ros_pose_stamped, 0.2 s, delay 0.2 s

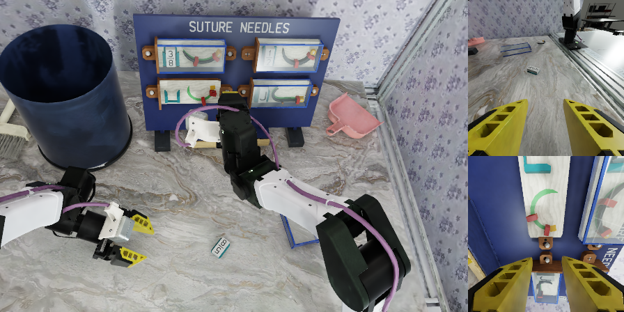R 527 -77 179, 97 6 -25, 25 2 97, 40. L 240 96 71, -21 -91 -35, -98 22 1, 48. Camera -1 2 841, 51 -11 -85, -4 -99 11
right_pose: {position: {x: 0.5269, y: -0.0772, z: 0.1788}, orientation: {x: 0.540, y: 0.577, z: 0.446, w: 0.421}}
right_gripper: {position: 0.0401}
left_pose: {position: {x: 0.2396, y: 0.0964, z: 0.0711}, orientation: {x: 0.515, y: -0.639, z: 0.353, w: 0.449}}
left_gripper: {position: 0.0481}

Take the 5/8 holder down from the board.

right_pose: {position: {x: 0.5405, y: -0.0763, z: 0.1756}, orientation: {x: 0.539, y: 0.579, z: 0.447, w: 0.417}}
right_gripper: {position: 0.0400}
left_pose: {position: {x: 0.2393, y: 0.0964, z: 0.0709}, orientation: {x: 0.515, y: -0.639, z: 0.353, w: 0.449}}
left_gripper: {position: 0.0470}
